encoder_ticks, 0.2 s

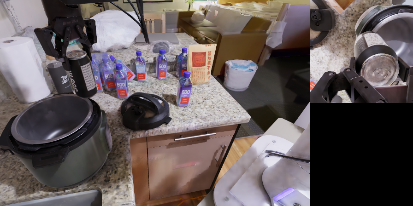R joints 26 9 7 -101 0 112 14, 515 340 334, -1 3 -100, -34 94 3, 65. Camera 68 444 522, 61 -50 -62, -63 -78 0
2346,2154,2129,899,2050,3322,2203,65

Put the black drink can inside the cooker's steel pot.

2375,2216,2141,996,2017,3279,2269,25
